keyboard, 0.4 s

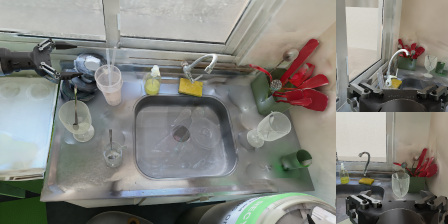R 537 590 19, -12 27 96, 99 -1 12, 103. L -160 580 427, 93 20 31, 32 -5 -94, 103. Camera 863, 16 89 43, 98 -18 0

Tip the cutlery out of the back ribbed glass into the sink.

L> a102 f120 s124 i1 e9 j8
